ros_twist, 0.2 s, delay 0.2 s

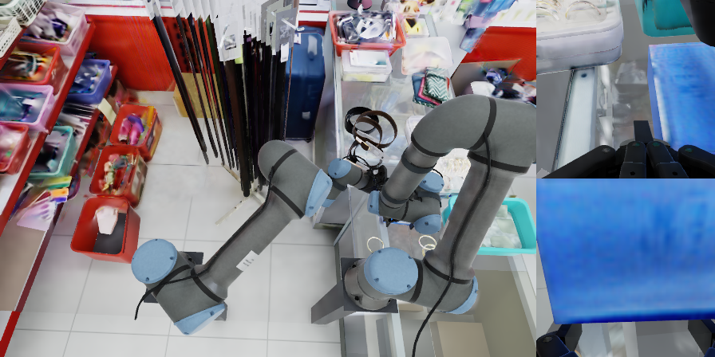R 262 -501 28, -13 1 -99, -8 -100 0, 87. L 391 -475 58, -3 -81 -58, -100 8 -6, 0. Camera -192 6 1241, 47 1 -88, 4 -100 0

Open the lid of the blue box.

right_twist: {linear: {x: -0.001, y: 0.002, z: 0.002}, angular: {x: 0.00, y: 0.00, z: 0.00}}
right_gripper: {position: 0.087}
left_twist: {linear: {x: -0.001, y: 0.003, z: -0.001}, angular: {x: 0.00, y: 0.00, z: 0.00}}
left_gripper: {position: 0.000}
